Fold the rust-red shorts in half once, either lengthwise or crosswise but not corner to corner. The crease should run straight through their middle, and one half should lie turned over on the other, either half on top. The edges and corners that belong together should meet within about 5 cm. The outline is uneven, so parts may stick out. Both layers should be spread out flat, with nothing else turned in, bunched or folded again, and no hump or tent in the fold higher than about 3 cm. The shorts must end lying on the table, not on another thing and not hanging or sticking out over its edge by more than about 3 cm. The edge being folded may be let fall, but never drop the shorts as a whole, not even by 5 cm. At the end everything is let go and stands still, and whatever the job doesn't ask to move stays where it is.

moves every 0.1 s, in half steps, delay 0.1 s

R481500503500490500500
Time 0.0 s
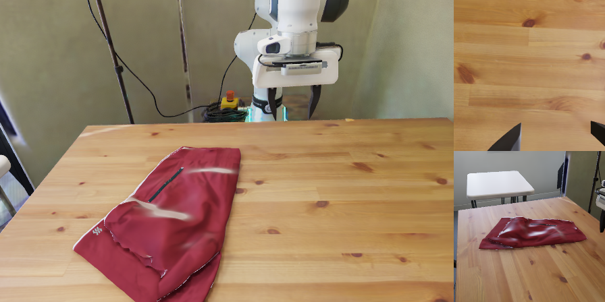C535 R544598420502599489400501496084e545500541

R461500505502480502500
R425502510502462502493
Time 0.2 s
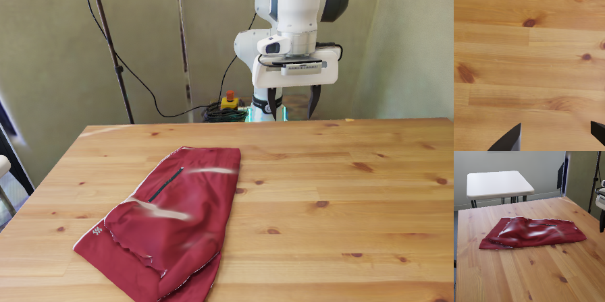C535 R544598420502599489400502494084e544500541

R398504515503450505493
R373508519505434507491
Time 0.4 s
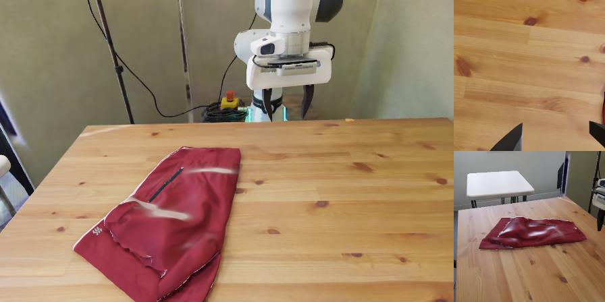C535 R539598420503599489401501485079e543500541

R362512521505424507494
R362518521507416507491
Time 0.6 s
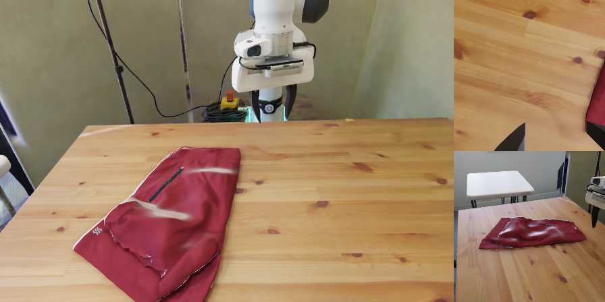C535 R529599421504599490405500468073e542500541

R365522520507412509493
R376528515507410509490
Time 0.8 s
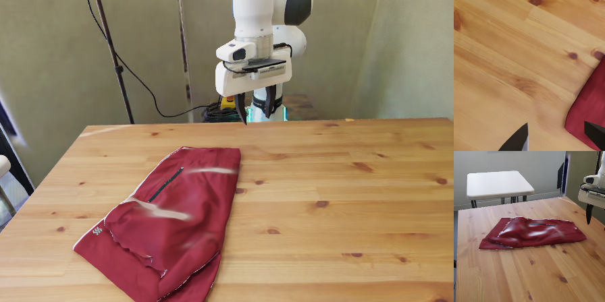C535 R519601423504600492415499448067e539499540

R385530509507408509493
R398538503507408509490
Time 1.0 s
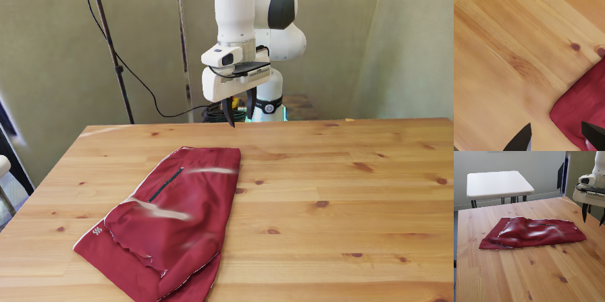C535 R509603425505600494429499430060e537499538

R407542498506408511493
R424546493504414511495
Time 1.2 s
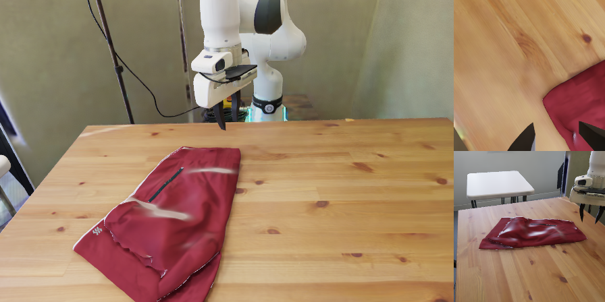C535 R501606427504600496448499415054e536499535

R437546491504420511500
R451542490503440509500
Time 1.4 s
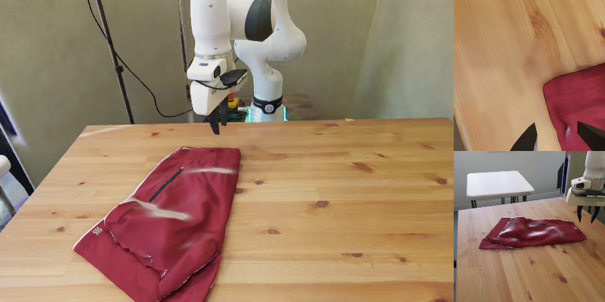C535 R496610428503600498467499405051e534499532

R459538489503456507500
R467530488501474506500
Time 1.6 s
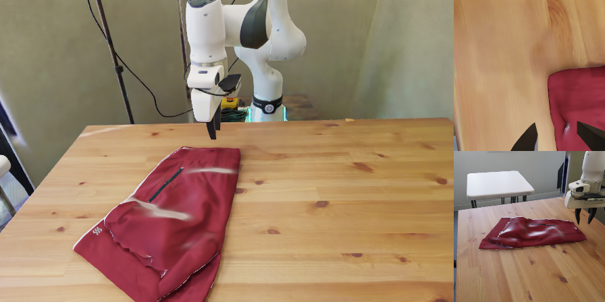C535 R493614428502600499482500402050e533499529

R473524489499484506500
R481514491499490504500
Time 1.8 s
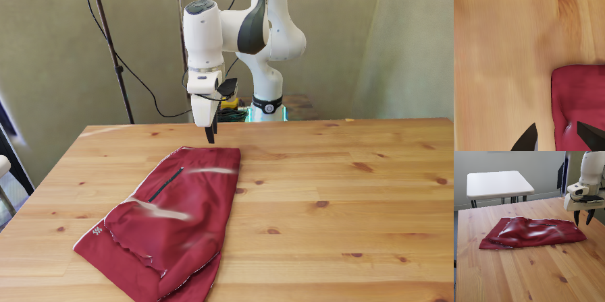C535 R491616428502600500488500401050e532499526

R487504492499494504500
R491498492499494504500
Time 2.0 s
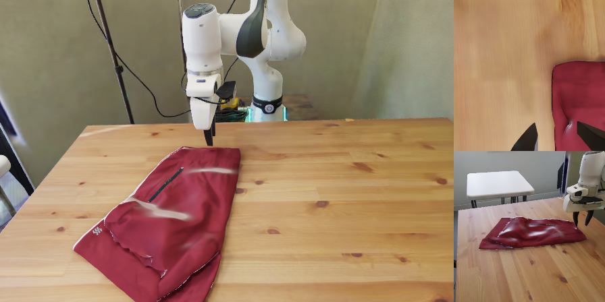C535 R490618428501600500489500401050e532499525

R491496490
R491494490
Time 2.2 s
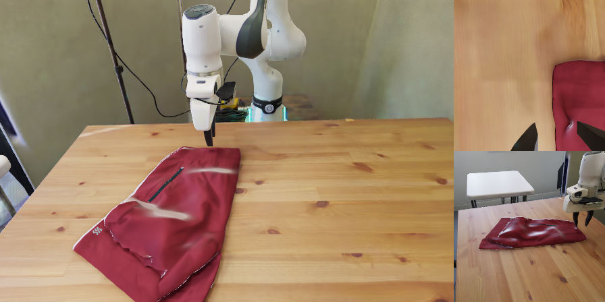C535 R490618428501600500489500401050e532499525

R491494490
R493496493
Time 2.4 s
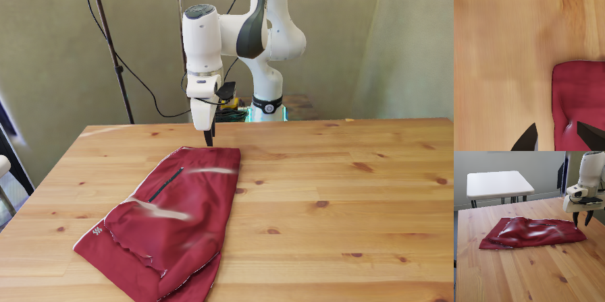C535 R490618427501600500490500400050e532499525

R495498495
R496500497
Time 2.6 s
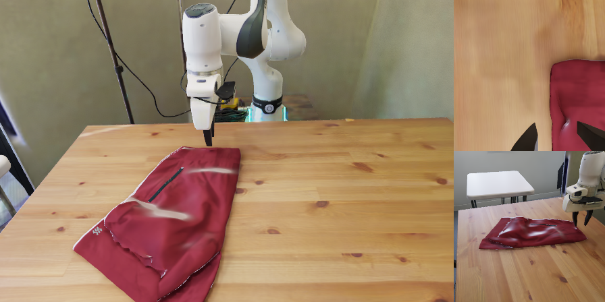C535 R489618427500600500491500400050e532499525

hold
hold
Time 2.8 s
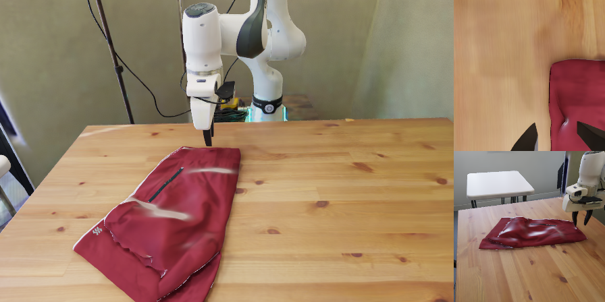C535 R489618426500600499492499400050e532499524

hold
R498506500
R498512498
R498514498
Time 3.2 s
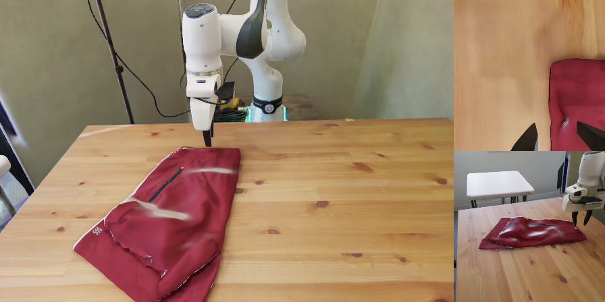C535 R489618426500600500492500400050e532499524

R498518498
R498520498
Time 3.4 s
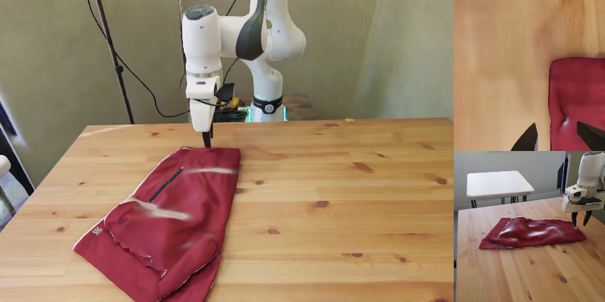C535 R488619426499600500492500400050e532499523

R500518498
R502518500
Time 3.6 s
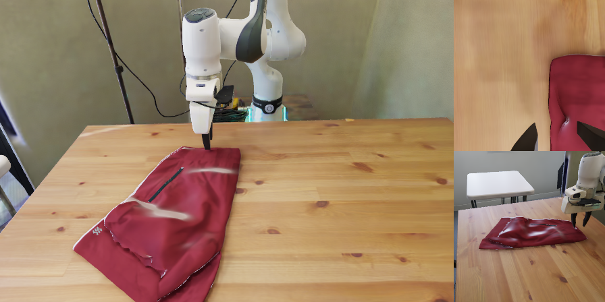C535 R488620426499600500492500400050e532499522

R504518501
R506516501
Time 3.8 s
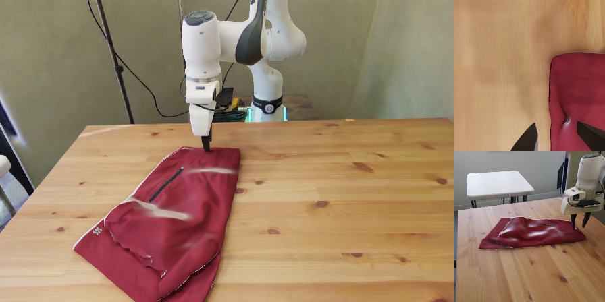C535 R487621426498600500492500400050e532499520

R508518501
R510520502
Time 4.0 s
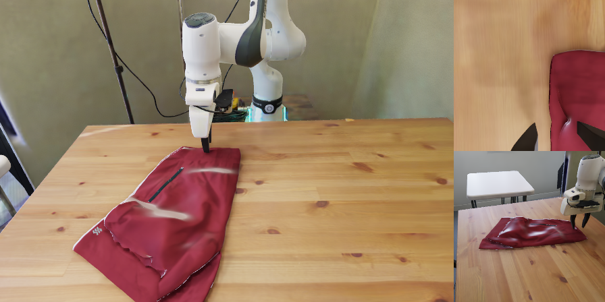C535 R487622426498600500492500400050e532499520

R510522502499504496500
R510528504499504496500
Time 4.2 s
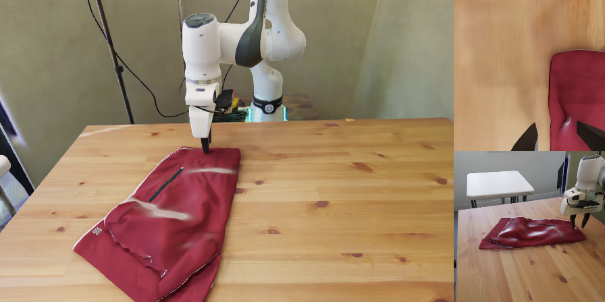C535 R487622425498600500493500400050e532499520

R510534504499504496500
R511536506499504494500
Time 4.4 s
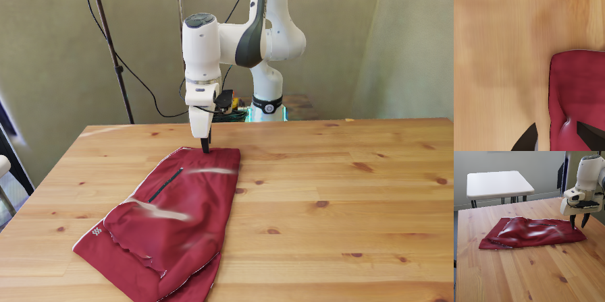C535 R487622425498600500493499400050e532499519

R500500500500500500500
R500500500
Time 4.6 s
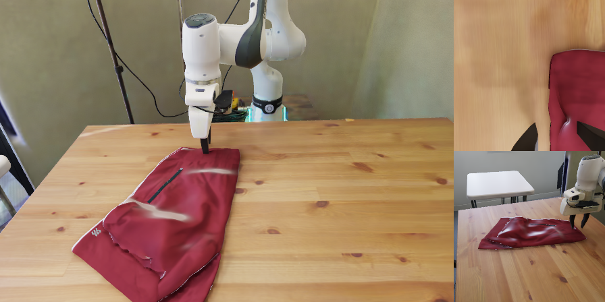C535 R487622425497600499493499400050e532499519

hold
hold
R502502502500500500460
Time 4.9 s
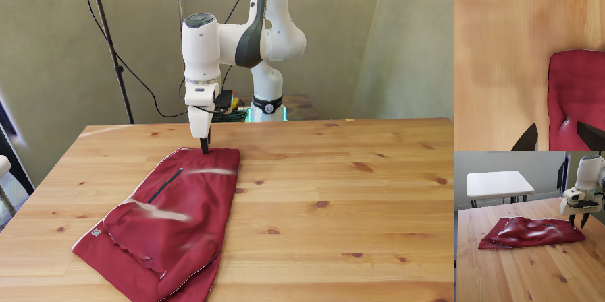C535 R486622425497600499493499400050e532499519

R502502502500500500460
R501502504500500500466
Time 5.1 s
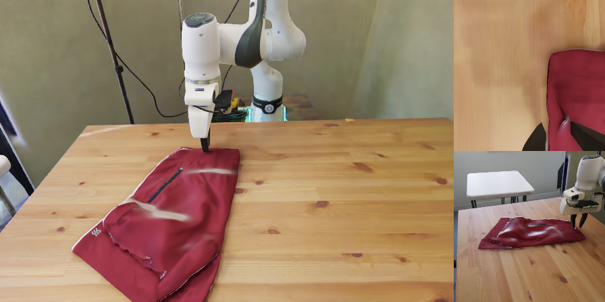C535 R486622424497600499493499400025e532499519

R503504505500500500485
R503502505500500500492
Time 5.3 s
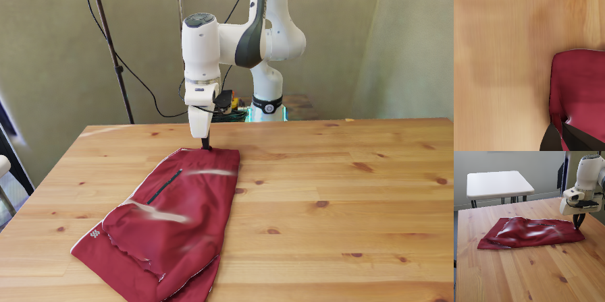C535 R486622424497600499493499400009e532499519

R503502505500500500492
R501502504500500500492
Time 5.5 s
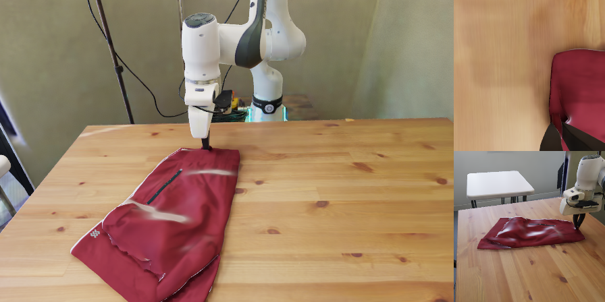C535 R486622424497600499493499400009e532499519

R501502504
R501502504
R501502504
R501502504
R501502504
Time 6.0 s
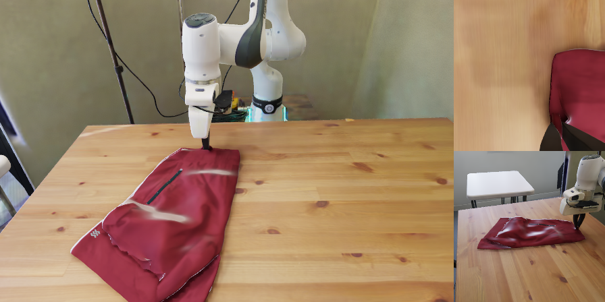C535 R486622424497600499493499400009e532499519

R502502502
hold
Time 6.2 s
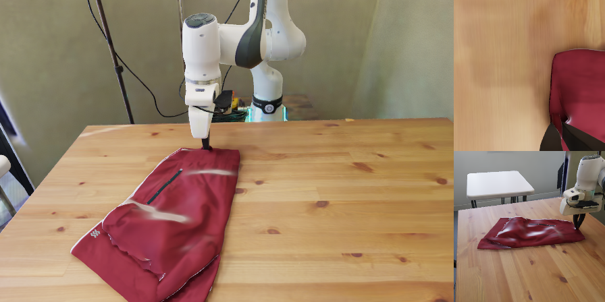C535 R486622424497600499493499400009e532499519

hold
R502486502501500496492
R502472502499500494492
R500446498496500489492
R497418495492502485492
R495384483490504478492
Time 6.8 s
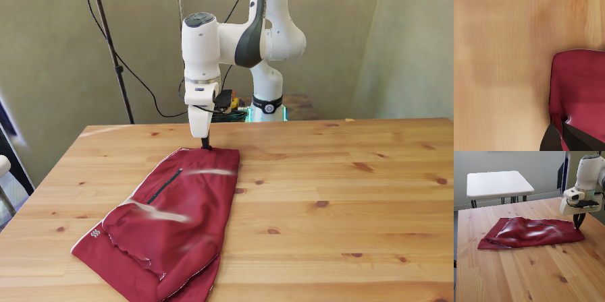C535 R486621425498600499493499400009e532499520

R493358470486506473492
R486340451483508471492
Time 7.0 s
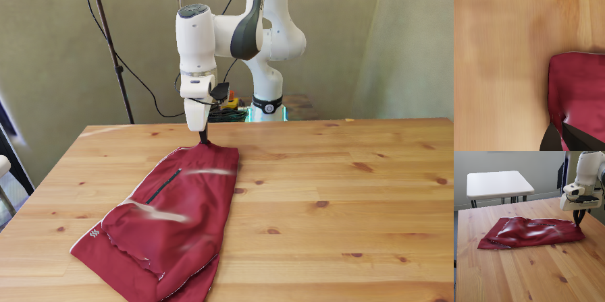C535 R485615424501600498493498400009e532499523

R480336438481510468492
R475342421479512470492
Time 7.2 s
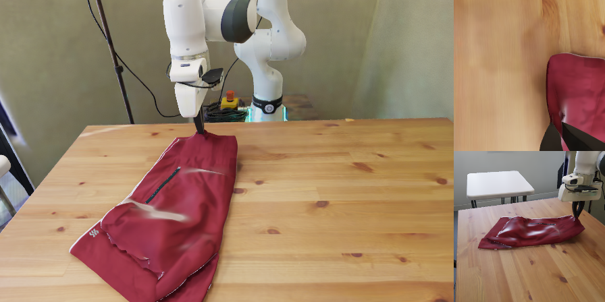C535 R483605422507600494490494401009e531499525

R471350408479514470492
R468366391480518472492
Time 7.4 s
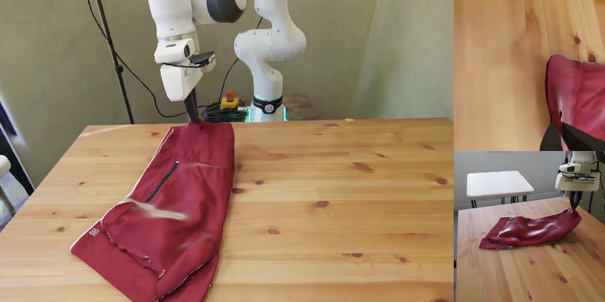C535 R481594417513598488485489402009e531499526

R462380376482518475492
R457400359483520479492
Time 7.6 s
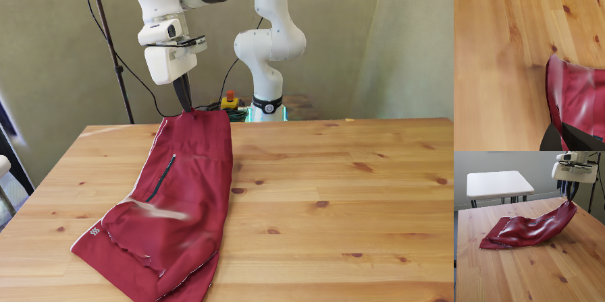C535 R478585412518596481479485403009e530499524

R453414346483522483492
R449432337484524487492
